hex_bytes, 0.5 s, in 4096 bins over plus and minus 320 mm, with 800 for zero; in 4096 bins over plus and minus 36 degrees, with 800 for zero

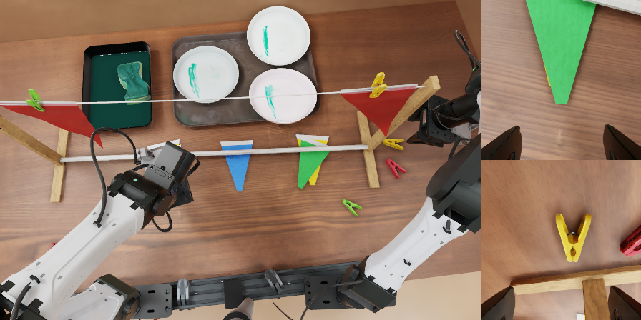R 427 768 336, -26 96 9, -21 4 -98, 58. L -162 764 180, -7 96 28, 96 -1 29, 54. Camera 853, 0 95 32, 100 0 0

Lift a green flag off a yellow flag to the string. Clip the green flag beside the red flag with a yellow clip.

8048028037FF8137FB61A8008008008008008006E8
